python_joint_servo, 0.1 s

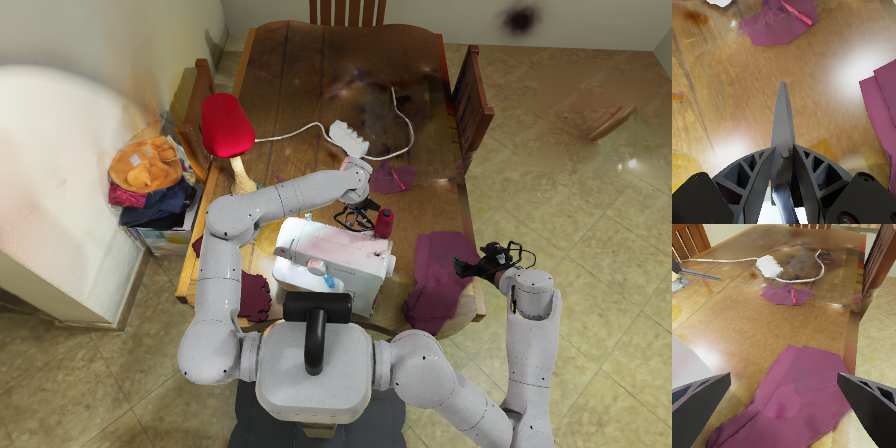R joints 42 39 -26 -119 42 50 47, 357 -413 267, 73 31 -61, 38 -92 -2, 89. L joints -9 -84 7 -71 -158 44 65, 520 -92 242, 32 -14 -94, -40 -92 0, 24. Camera -182 -26 1272, 53 0 -85, 5 -100 3
right.servo_j([0.737, 0.681, -0.461, -2.078, 0.740, 0.879, 0.812])
right.gripper.move(0.089)
left.servo_j([-0.162, -1.472, 0.117, -1.233, -2.765, 0.769, 1.128])
left.gripper.move(0.024)

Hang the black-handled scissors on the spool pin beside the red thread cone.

left.servo_j([-0.156, -1.475, 0.118, -1.229, -2.756, 0.765, 1.121])
left.gripper.move(0.000)
